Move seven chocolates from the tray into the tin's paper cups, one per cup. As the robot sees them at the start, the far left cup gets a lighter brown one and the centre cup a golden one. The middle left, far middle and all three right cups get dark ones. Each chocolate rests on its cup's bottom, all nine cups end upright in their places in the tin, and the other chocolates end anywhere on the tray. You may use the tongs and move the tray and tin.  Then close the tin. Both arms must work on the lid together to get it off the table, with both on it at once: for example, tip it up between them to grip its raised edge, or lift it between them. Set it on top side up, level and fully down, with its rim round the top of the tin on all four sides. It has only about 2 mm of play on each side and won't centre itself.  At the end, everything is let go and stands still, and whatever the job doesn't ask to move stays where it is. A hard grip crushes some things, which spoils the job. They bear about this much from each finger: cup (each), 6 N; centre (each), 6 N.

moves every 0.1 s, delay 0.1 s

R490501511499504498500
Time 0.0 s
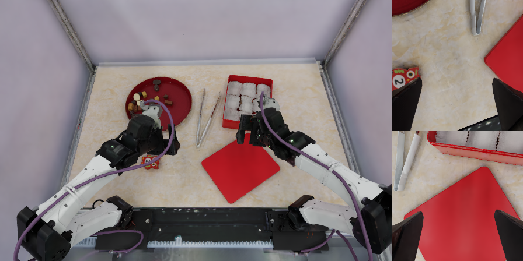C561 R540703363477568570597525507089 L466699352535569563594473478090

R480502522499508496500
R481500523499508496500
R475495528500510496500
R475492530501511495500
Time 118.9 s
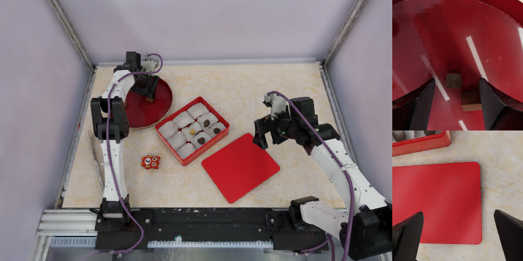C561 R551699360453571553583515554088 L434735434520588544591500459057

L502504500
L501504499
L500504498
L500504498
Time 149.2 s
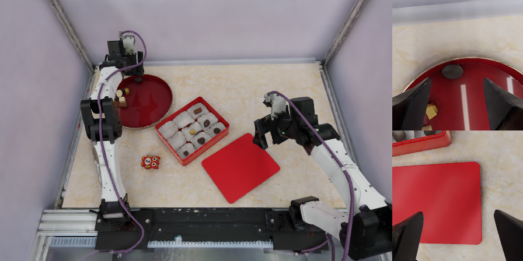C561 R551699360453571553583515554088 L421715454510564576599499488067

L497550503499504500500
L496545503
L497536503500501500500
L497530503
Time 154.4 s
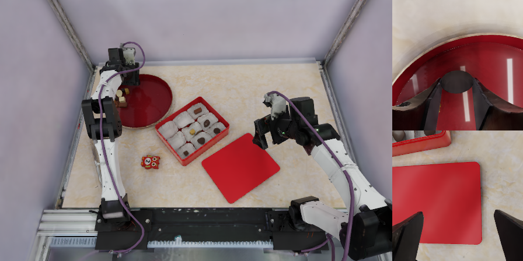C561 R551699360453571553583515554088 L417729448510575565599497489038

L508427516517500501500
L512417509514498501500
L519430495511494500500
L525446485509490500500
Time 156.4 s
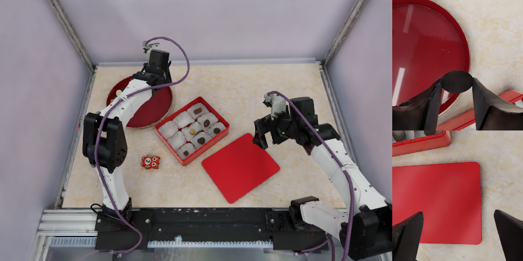C561 R551699360453571553583515554088 L455697421485563576597496522038

L506521464492488504500
L510517465493488504500
L510515466495486504500
L515512463496484504500
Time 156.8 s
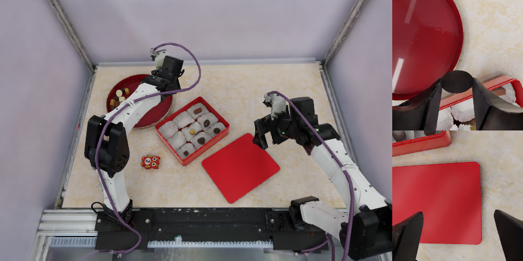C561 R551699360453571553583515554088 L463698412479565573595496530038

L511510470497487504500
L510515472496488505500
L505521475496487506500
L504527475495486507500
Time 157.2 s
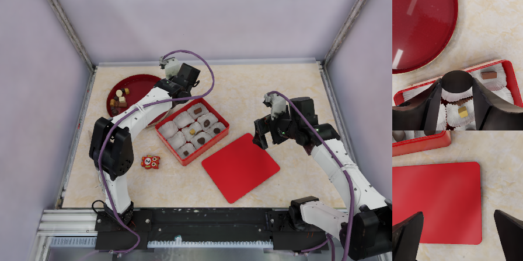C561 R551699360453571553583515554088 L472699403474566570593496538038

L505531477494488508500
L502538483493491508500
L495542489494493508500
L489541494495495507500
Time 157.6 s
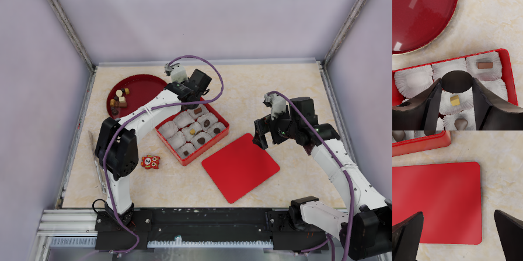C561 R551699360453571553583515554088 L477701398470567568589495544038

L488539495495496507500
L489540495495497507500
L491537496495498507500
L492537497495498507500
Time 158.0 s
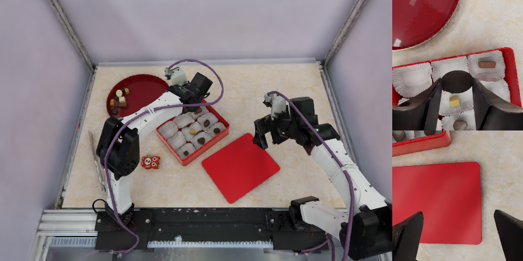C561 R551699360453571553583515554088 L477705397469568567588494547038

L492538496495498507500
L492540495494499507500
L491539494494499508500
L491536494494499508500
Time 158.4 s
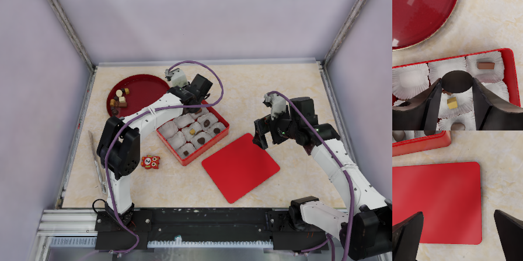C561 R551699360453571553583515554088 L478707398470567567588493547038

L491533494494499508500
L491532494494499508500
L490532493494499508500
L490532493493499508500
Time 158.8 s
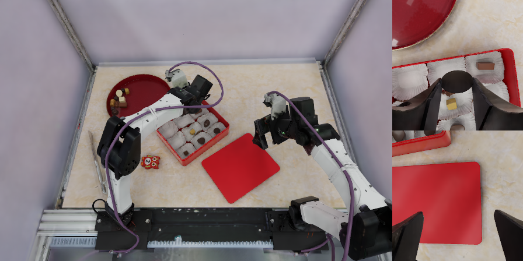C561 R551699360453571553583515554088 L478707398470567568588492547038

L491529493494499508500
L493517496496499506500
L494505498499499503500
L496496499
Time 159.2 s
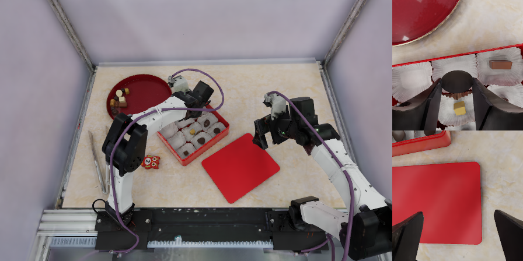C561 R551699360453571553583515554088 L476716396465569563588501547038

L497495499
L498495499
L499496499
L499496499
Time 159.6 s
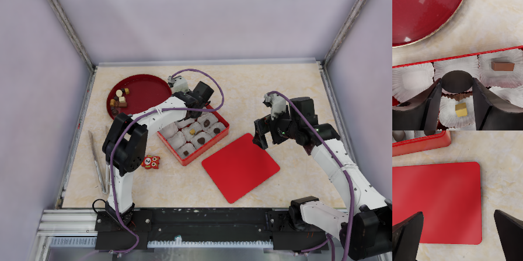C561 R551699360453571553583515554088 L476716396464569563588502548038

L500496500
L500496500
L500496500
L500496500
